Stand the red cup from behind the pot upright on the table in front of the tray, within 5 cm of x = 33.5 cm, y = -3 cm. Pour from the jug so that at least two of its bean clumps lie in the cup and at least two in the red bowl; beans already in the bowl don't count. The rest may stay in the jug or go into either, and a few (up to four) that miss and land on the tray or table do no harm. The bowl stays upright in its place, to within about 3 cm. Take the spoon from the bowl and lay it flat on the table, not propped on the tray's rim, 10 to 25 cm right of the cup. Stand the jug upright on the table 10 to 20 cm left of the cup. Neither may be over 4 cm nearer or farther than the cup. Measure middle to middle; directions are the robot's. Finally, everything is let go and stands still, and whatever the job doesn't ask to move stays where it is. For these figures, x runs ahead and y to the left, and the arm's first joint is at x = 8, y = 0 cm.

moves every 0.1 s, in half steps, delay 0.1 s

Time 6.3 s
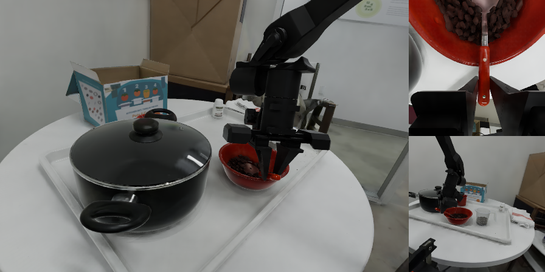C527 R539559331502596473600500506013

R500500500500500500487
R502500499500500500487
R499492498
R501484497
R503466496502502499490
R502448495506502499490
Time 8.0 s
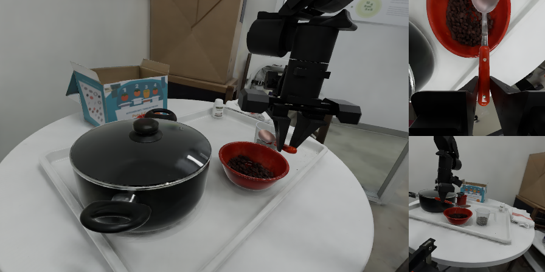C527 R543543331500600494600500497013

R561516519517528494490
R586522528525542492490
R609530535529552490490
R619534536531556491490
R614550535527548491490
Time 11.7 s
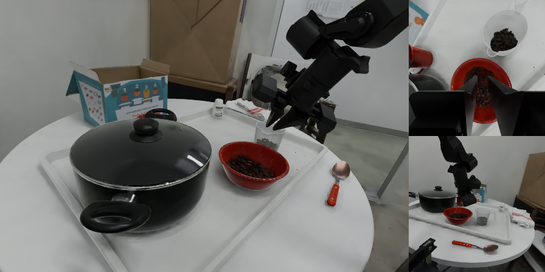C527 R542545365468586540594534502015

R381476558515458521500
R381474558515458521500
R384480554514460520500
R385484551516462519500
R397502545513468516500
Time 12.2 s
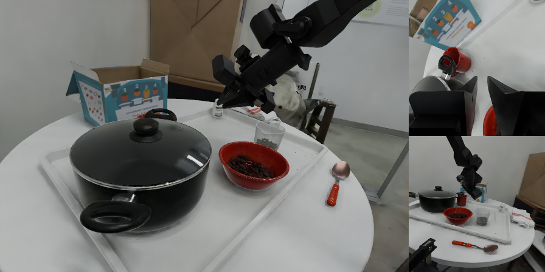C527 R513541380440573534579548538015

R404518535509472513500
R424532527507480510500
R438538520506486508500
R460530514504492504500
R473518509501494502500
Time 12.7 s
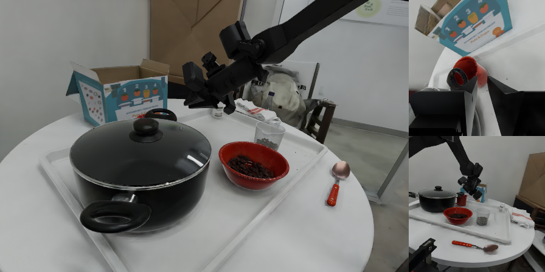C527 R492548387427564526565552556015

R488506504
R496502500
R498506496
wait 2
R493504499
R488510499
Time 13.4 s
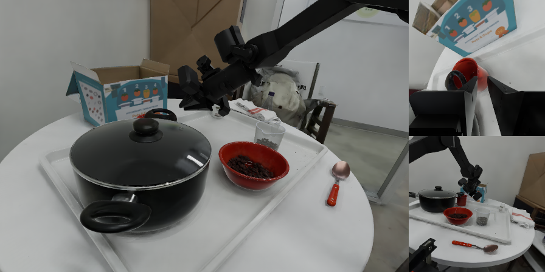C527 R491549388427563524564552557015

R477520503500498500500
R467526505501496502500
R464530505
R467530505498498501500
R471524505
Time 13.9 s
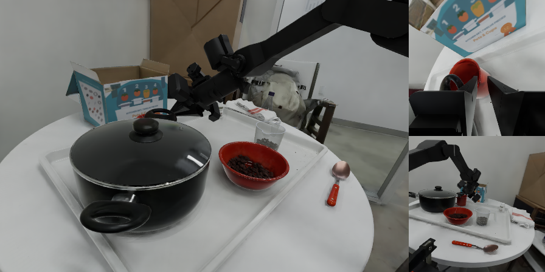C527 R484554389426563523562552559015

R476516505500498500500
R485510505
R488508504
R495504503
hold
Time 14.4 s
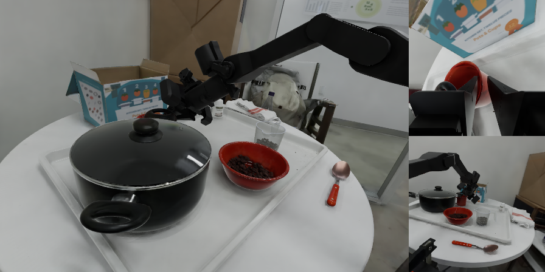C527 R480558390425563522562552559015

R504500498505500493485
R507502501513500487485
R516504505528500470495
R524506508537502461500
R542502512537504459500
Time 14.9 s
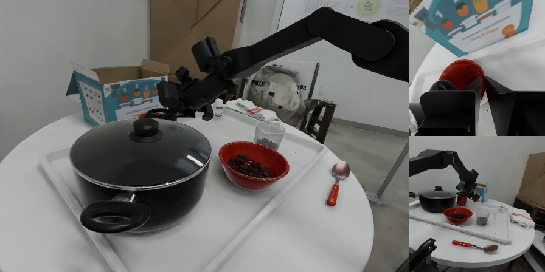C527 R482557391434568530567536565003

R554498518537504461500
R579498527522510473500
R598496534511516486500
R607488534503518496498
R604482528502518499499
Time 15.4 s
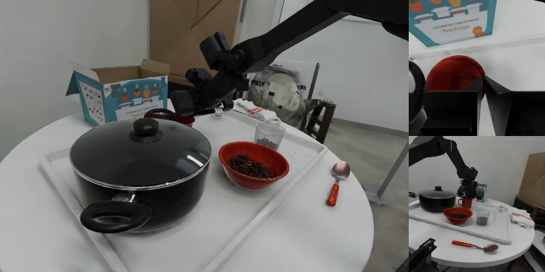C527 R499557396454574548576506564002

R586446506502512499499
R563416484
R537422477
R524442481
R513474491
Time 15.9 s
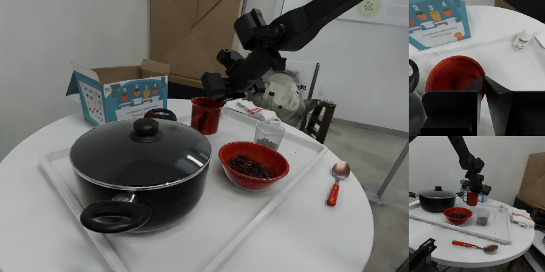C527 R516543395458574552581504559002

R505490497
R501496502
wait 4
R509494491
R517492480
R543488456499500498499
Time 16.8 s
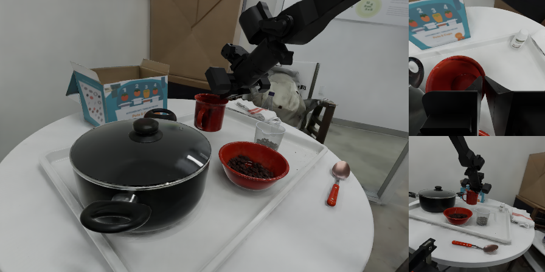C527 R518540393458574552581505559002

R562482440498498496499
R578484418
R583486407499496498499
R587494398501494497499
R584502395499492498499
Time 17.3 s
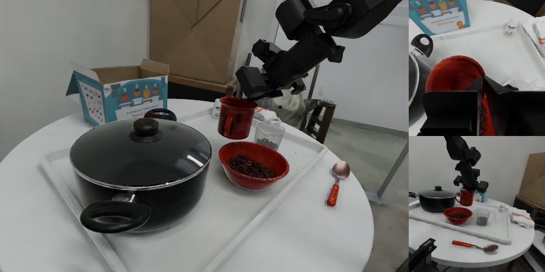C527 R537535372457575551579504561002

R583504393499492498499
R583504393500492500499
R582508396500492500499
R580512397500492500499
R570530409499494498499
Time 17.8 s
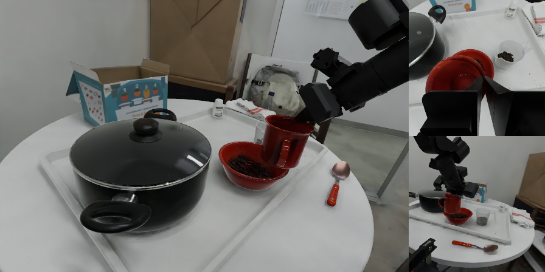C527 R558536346454575548575504566002

R562548419
R547566443
R532576461
R516570478
R508562489
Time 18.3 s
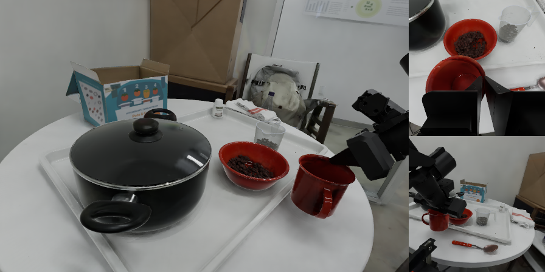C527 R568551333454575547574503567002

R504544496
R503532496
R501520497
R502512499
R502506499
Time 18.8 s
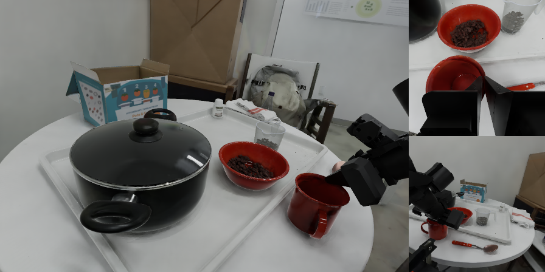C527 R568558332453575547574503567002

hold
hold
hold
R500500500500498500520
R499500498498498501520
R500500500500500500517
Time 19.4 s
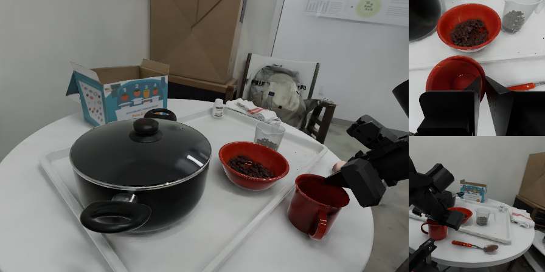C527 R568558332453575547573503568014

hold
R500492500499500498500
R499484498496500497500
R496466500493500495500
R492448506492502493500
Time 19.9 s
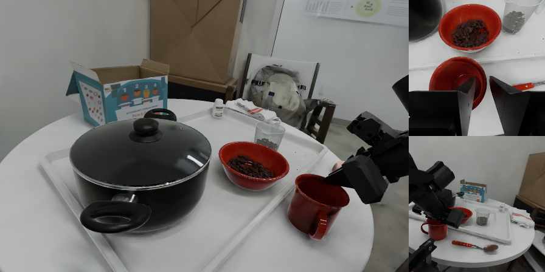C527 R568555332454576546573503568021

R484448530497514495500
R477452552503526496500
R465466587515544504540
R456482609521554507540
R459500619524558508540
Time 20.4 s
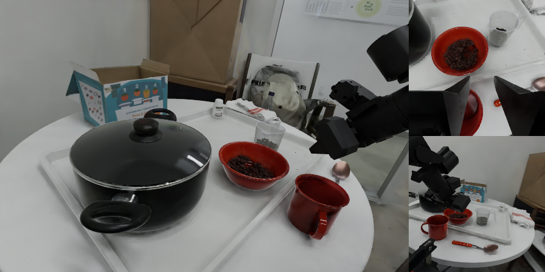C527 R562546345467576556586500551047

R462508620525556510528
R475522598517546507514
R482528581513536504500
R492524551507520501500
R500518531503512501500
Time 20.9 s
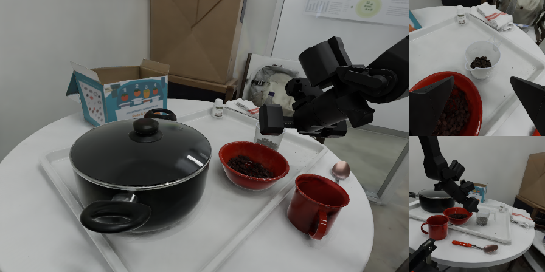C527 R555550370490564576599499513086

R501510511
R500504504
hold
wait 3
R499506507
R497510517
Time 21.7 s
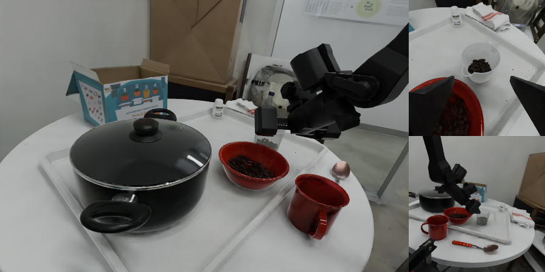C527 R555552372493563577600500510085

R498520532503500501500
R496530545
R494534550
R495532547
R497530538
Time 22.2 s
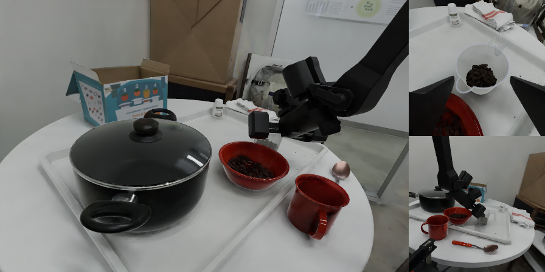C527 R554559381492563578600500510085

R497524533
R497516521
R498508514502500499500
R499504507
hold
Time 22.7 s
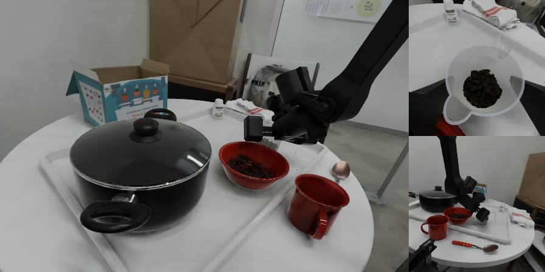C527 R554564387492562578600500510085

R502500499500500500460
R502500499500500500460
R500498500500500500460
R500500500500500500460
R498488501500500500460
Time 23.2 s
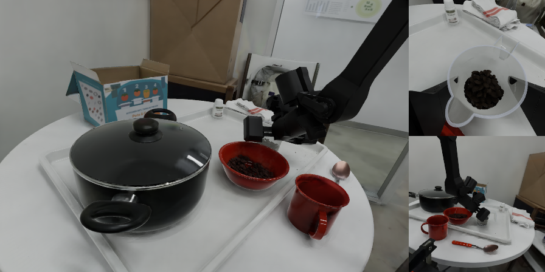C527 R554564387492562578599500510071

R500482500500500500460
R501458497
R503440496
R502426490
R501422484
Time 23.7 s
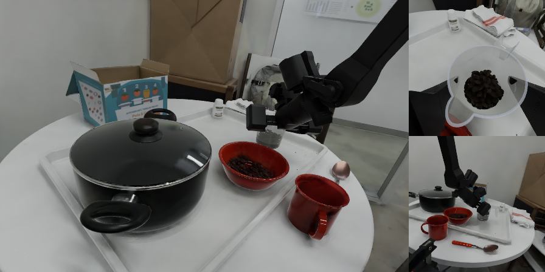C527 R554554387492562578599500510071

R504440485
R503460487
R500484491
R501496497
hold
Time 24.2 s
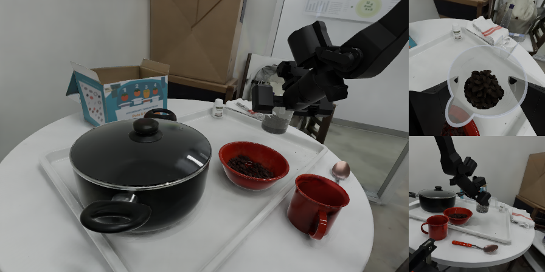C527 R554543384492562578599499510071

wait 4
R496500497499494494490
R493498495499486489490
R487498488498470474490
R480494483498456465490
R474494480497442454490
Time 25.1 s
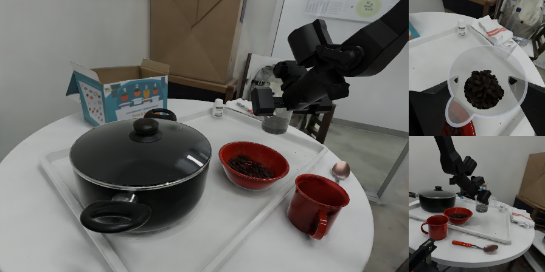C527 R552543382488565575595485529071

R471494479499434449490
R473492478503432447490
R473494478505432448490
R476496479506432450490
R474496480509430451490
